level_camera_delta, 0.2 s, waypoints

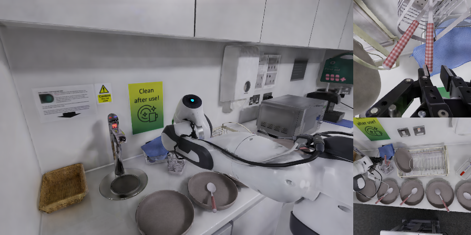R -7 386 797, -18 73 66, -97 -3 -23, 24. Camera 555, 0 33 94, 100 0 0

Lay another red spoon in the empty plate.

R497524522500500499499
